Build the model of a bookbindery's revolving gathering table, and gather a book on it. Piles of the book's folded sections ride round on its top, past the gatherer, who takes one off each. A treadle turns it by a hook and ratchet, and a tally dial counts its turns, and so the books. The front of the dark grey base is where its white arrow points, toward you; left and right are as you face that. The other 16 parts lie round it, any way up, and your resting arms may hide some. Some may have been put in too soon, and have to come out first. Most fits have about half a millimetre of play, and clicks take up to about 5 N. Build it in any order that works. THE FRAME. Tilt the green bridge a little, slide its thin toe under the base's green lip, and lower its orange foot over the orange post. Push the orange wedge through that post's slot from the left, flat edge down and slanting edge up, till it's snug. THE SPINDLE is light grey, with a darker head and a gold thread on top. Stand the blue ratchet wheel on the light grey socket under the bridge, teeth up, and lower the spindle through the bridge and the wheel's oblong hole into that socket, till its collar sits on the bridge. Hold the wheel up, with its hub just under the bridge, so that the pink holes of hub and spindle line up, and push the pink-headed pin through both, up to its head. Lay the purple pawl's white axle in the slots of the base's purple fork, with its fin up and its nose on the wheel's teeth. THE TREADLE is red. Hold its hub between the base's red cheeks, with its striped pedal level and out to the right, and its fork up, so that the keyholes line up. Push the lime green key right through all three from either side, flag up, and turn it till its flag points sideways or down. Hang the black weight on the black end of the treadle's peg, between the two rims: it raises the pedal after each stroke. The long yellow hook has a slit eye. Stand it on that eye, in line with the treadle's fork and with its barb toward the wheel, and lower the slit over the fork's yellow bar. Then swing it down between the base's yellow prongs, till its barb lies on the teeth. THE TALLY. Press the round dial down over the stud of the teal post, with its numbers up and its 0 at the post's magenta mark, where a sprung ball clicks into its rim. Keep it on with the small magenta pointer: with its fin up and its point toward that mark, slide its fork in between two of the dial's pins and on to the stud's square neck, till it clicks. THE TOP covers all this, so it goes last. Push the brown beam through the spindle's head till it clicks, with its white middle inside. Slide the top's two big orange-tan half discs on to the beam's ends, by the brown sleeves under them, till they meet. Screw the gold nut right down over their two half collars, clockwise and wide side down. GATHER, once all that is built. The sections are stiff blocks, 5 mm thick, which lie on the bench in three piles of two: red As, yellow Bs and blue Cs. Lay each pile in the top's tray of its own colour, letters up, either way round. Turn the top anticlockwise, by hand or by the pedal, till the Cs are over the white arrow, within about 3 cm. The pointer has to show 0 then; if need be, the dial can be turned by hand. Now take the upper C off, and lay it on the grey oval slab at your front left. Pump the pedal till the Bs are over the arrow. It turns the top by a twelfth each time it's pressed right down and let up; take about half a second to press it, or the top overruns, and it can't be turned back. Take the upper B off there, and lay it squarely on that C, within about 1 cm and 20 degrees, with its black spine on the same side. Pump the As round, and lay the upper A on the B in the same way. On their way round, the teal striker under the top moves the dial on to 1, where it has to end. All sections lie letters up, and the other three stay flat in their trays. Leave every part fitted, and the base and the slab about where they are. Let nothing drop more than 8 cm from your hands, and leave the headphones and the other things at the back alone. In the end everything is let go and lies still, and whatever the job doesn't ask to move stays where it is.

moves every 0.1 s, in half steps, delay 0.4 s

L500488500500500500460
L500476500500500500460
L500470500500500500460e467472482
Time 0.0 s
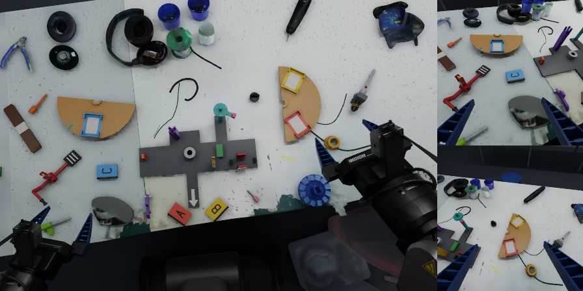C580 R567655284473559576593497536101e581642173 L416688243515558580599495485101e436631132

L500470500500500500460e459466479
L504482498500502502460
L502494498500502502476
L500500498500500500492
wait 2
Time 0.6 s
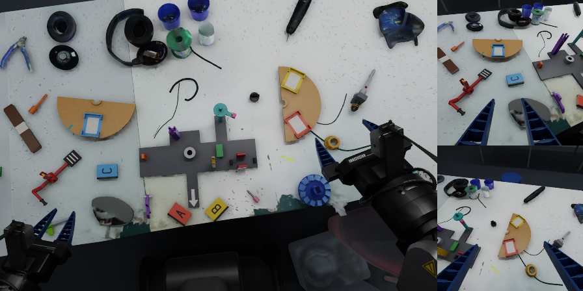C580 R567655284473559576593497536101e581642173 L416683243515558580599495485040e432627130

hold
L508508503498506500500e490502505
L524530504494520500500e465508515
L540556501488538501500e433514533
L544578495482554505500e408514551
L535588487479566511500e388510572
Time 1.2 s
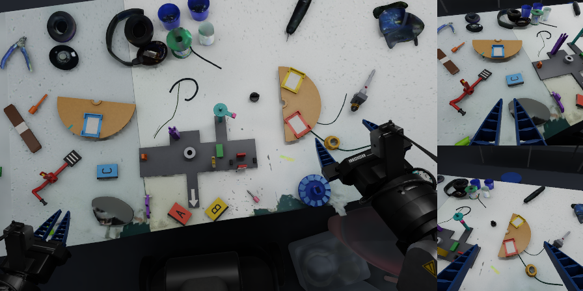C580 R567655284473559576593497536101e581642173 L416682243515558580599495485017e431626129

L508586478477572516500e379500589
L470578470474572520500e380486602
L426558470476568524500e388470608
L391534476478558528500e404454605
L373506485480548529500e421446596
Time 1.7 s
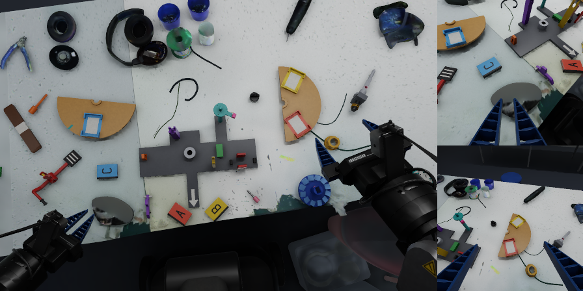C580 R567655284473559576593497536101e581642173 L424700240543570557583495444017e411628142

L374486493482536525500e440446582
L394476500489524519500e459454561
L434480501493514512500e477470536
L474492500496506504500e491488515
L496498500
